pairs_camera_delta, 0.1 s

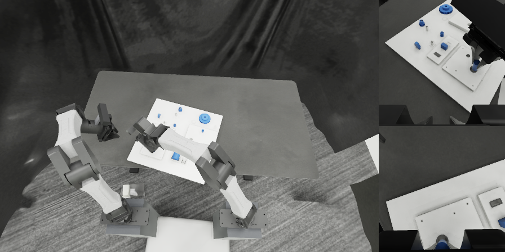R -174 104 985, -40 17 90, 60 -70 40, 13. L -335 38 954, 70 8 71, 37 81 -45, 26. Camera 961, 1 -49 -87

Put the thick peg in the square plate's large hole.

R: position x=-4 y=+1 z=+7 rotation rx=-0.7 ry=+1.0 rz=-0.2 grip=-13 | L: position x=+0 y=+0 z=+0 grip=-1
